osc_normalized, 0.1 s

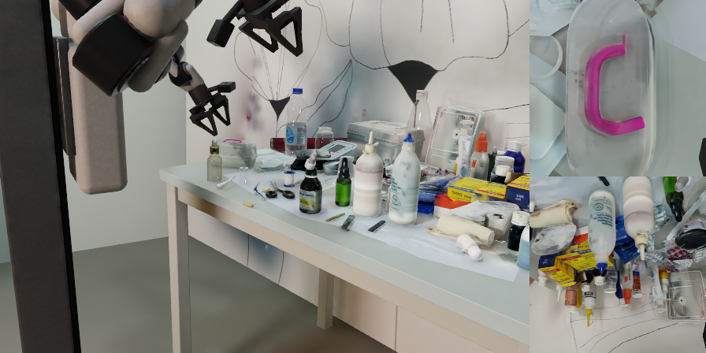R 281 -253 369, 57 1 -82, 2 100 3, 89. L 402 335 119, 45 -28 -85, -73 -66 -17, 89. Camera -205 -1116 401, 45 85 -27, 89 -46 1

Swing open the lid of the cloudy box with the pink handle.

[0.000, 0.000, 0.000, 0.000, 0.000, 0.000, -0.98, 0.001, -0.008, -0.013, -0.005, 0.004, 0.000, -0.97]
